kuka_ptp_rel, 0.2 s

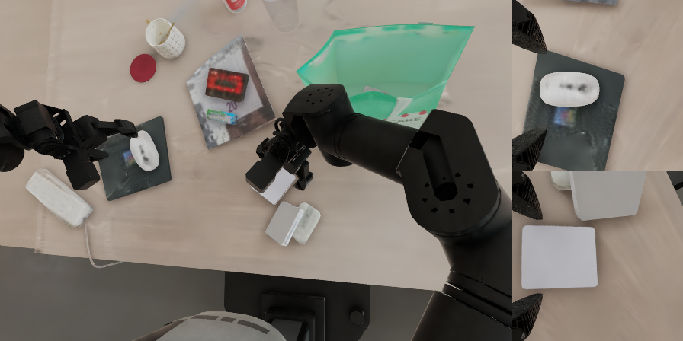R joints -87 -26 126 -82 -21 -12 46, 359 -34 11, -28 32 -90, 62 78 8, 92. L joints -83 69 -97 -90 -18 -33 -68, 425 362 114, 0 0 -100, -50 87 0, 92. Camera 297 -200 851, 8 26 -96, 2 -96 -26

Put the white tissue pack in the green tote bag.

R: PTP_REL {A1 -0.06, A2 0.01, A3 0.01, A4 0.09, A5 -0.01, A6 -0.26, A7 0.25}
R: GRIP(52.6)
